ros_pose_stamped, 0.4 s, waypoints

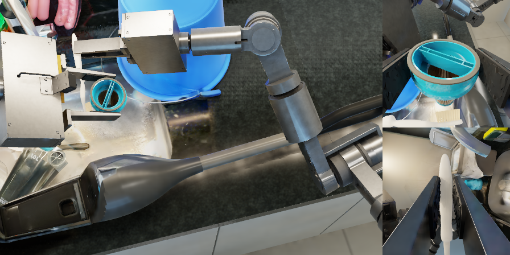R 585 102 477, 24 96 -12, 10 -15 -98, 11. L 472 75 500, -2 -84 -54, -99 8 -9, 59. Camera 78 32 1266, 37 -9 -92, -24 -97 0
right_pose: {position: {x: 0.5854, y: 0.1024, z: 0.4773}, orientation: {x: -0.749, y: 0.042, z: -0.125, w: 0.650}}
right_gripper: {position: 0.0114}
left_pose: {position: {x: 0.4721, y: 0.0749, z: 0.5001}, orientation: {x: 0.579, y: -0.661, z: 0.353, w: 0.321}}
left_gripper: {position: 0.0595}

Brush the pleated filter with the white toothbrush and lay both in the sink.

right_pose: {position: {x: 0.5847, y: 0.1068, z: 0.4766}, orientation: {x: -0.752, y: 0.042, z: -0.125, w: 0.646}}
right_gripper: {position: 0.0000}
left_pose: {position: {x: 0.4743, y: 0.0776, z: 0.4997}, orientation: {x: 0.582, y: -0.659, z: 0.351, w: 0.323}}
left_gripper: {position: 0.0181}
